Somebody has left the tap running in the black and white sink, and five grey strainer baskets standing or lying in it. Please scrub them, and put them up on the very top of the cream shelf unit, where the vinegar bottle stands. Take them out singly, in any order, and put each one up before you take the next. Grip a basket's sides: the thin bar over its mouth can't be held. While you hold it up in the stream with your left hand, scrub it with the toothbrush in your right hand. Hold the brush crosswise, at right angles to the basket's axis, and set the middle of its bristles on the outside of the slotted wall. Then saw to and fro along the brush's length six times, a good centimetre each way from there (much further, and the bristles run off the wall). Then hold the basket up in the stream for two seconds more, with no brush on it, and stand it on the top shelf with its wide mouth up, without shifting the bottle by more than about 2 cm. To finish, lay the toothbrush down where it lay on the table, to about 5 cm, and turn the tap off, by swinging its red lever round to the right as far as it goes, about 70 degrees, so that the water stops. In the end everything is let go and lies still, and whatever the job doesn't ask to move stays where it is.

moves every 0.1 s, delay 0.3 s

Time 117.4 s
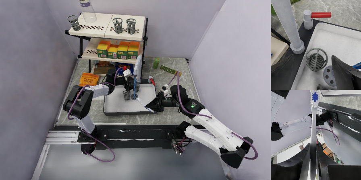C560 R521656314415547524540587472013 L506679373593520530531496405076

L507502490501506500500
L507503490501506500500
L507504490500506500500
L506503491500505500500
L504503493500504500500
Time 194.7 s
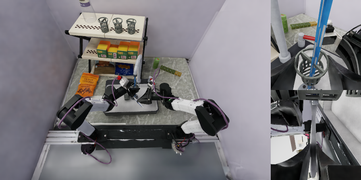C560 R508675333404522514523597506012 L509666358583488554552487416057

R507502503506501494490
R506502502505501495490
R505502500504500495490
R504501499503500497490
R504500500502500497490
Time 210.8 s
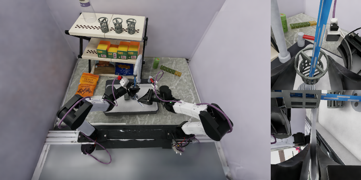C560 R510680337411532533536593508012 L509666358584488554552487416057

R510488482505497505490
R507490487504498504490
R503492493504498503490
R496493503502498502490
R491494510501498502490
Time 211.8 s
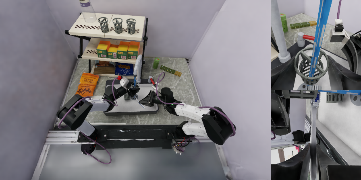C560 R512681334411532533536593508012 L509666358584488554552487416057

R502484493505497505490
R506485488506497505490
R510487483506497505490
R507489487505498504490
R503491493504498503490
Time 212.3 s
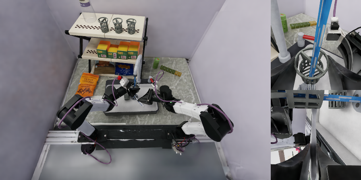C560 R511680337411531533536593508012 L509666358584488554552487416057

R496492504502498502490
R491494510501497502490
R487494516500497501490
R484489521501498502490
R486482518504498504490
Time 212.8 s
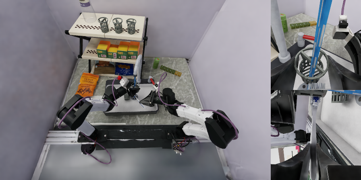C560 R513679333410529534534593511012 L509666358584488554552487416057

R491482511504498504490
R498484500505498504490
R503485494505498505490
R507485488506497505490
R510488483505497505490
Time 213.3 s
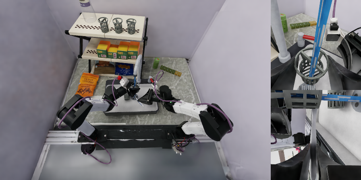C560 R511680337411532533536593508012 L509666358584488554552487416057

R507490488505497504490
R503491494504498503490
R496492504502498502490
R492493511
R488493516500498502490
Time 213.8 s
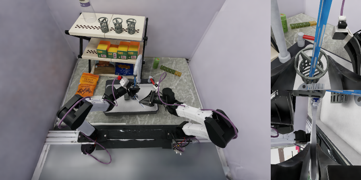C560 R513678333411529534534593511012 L509666358584488554552487416057

R484489521501498502490
R486483518503498503490
R490481512505498504490
R498483501505497505490
R504486493505497505490
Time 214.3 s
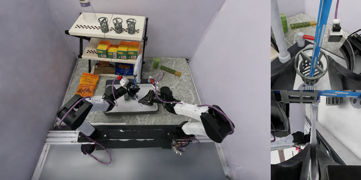C560 R512681335411532533536593507012 L509666358584488554552487416057

R508487487505497505490
R511487483506498505490
R507488488505498504490
R503490494504498504490
R496493505502498502490
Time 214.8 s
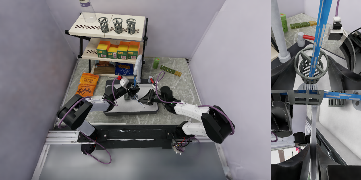C560 R512679335411530534535593509012 L509666358584488554552487416057

R491494511501497502490
R491494511501497502490
R492488510503498503490
R494481507505498505490
R495480506506498505490
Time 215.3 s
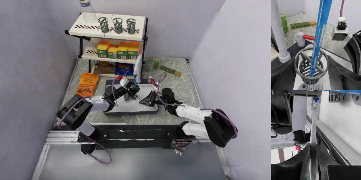C560 R513680333411530534535593510012 L509666358584488554552487416057

R495480506506498505490
R495480506506498505490
R495481505505498505490
R497486503504498504490
R498492501502498502490
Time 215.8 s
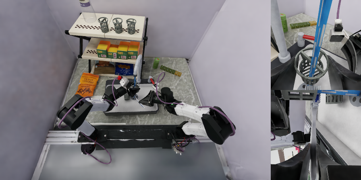C560 R513681334411532533536593508012 L509666358584488554552487416057

R499497500
hold
hold
R500502499
R501503499
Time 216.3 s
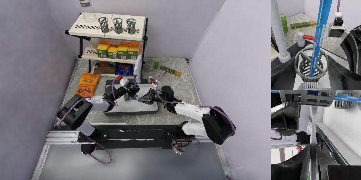C560 R511676336410526534532594513012 L509666358584488554552487416057

R500503499
R500503499
R500503499
R500503499
R500502499
R500502499
R500502499
R500502499
R500502499
R500502499
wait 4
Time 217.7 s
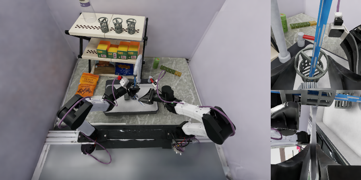C560 R511676336410527533532594512012 L509666358584488554552487416057

R498500490
R497499480
R510498462
R526498447
R534503449498503499490
R532507458497504498490
R523516470494503496490
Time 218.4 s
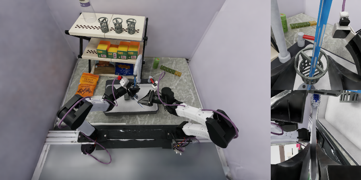C560 R510675331409526532531594515012 L509666358584488554552487416057

R518517477494502496490
R513523485492502494490
R510524489492503494490
R506522493493502495490
R505519496494502496490
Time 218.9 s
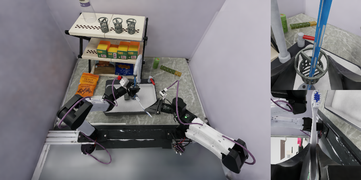C560 R521669314408519533527594520012 L509666358584488554552487416057

R504517499495502497490
R503515500496502498490
R502514500497502498490
R502513500497502498490
R502510501498502499490
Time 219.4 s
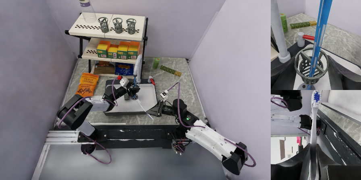C560 R522671312408523533530594517012 L509666358584488554552487416057

R501505501
hold
hold
R499497501
R499497500
